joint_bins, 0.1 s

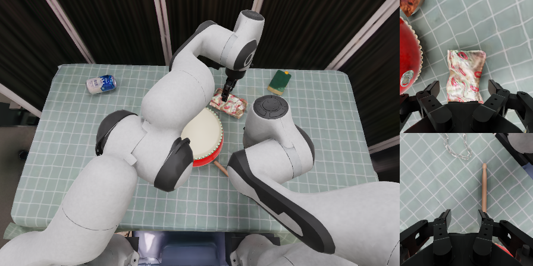R joints 26 -25 -21 -166 -20 133 113, 304 -227 142, -10 -11 -99, -70 71 -1, 47. L joints -34 63 1 -48 -2 99 -142, 610 -169 77, -19 10 -98, 88 -43 -21, 85. Camera 128 -42 855, 36 -1 -93, 0 -100 1

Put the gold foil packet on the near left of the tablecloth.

128 128 128 128 128 128 128 141 128 128 128 128 128 128 128 255
